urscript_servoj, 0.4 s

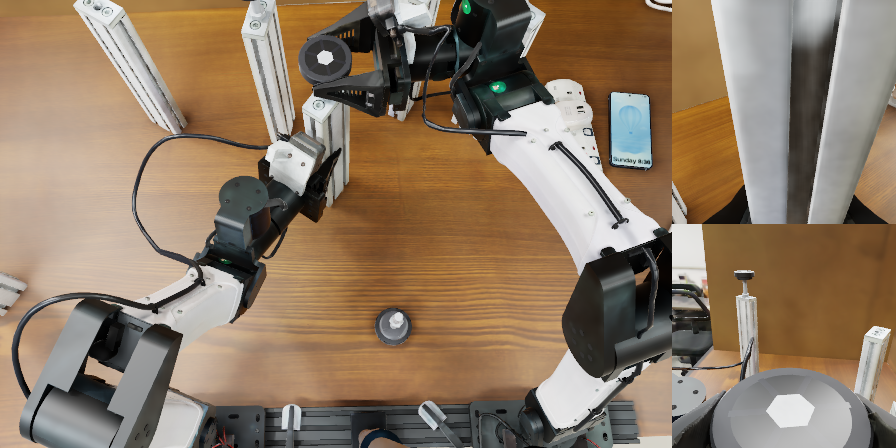R joints 18 106 88 18 -77 0, 385 51 376, -10 100 1, 100 10 2, 57. L joints -22 90 29 49 13 3, 381 51 174, 80 -57 -20, -58 -81 0, 30. Camera 28 32 911, 31 1 -95, -2 -100 -2
servoj([0.3181, 1.8585, 1.5359, 0.3217, -1.3452, -0.0083]) # right
rq_move(101) # right
servoj([-0.3883, 1.5723, 0.5029, 0.8575, 0.2288, 0.0474]) # left
rq_move(173) # left

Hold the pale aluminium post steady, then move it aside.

servoj([0.3962, 1.6339, 1.2432, 0.3817, -0.7625, 0.0180]) # right
rq_move(137) # right
servoj([-0.3866, 1.5706, 0.5084, 0.8413, 0.2296, 0.0394]) # left
rq_move(218) # left
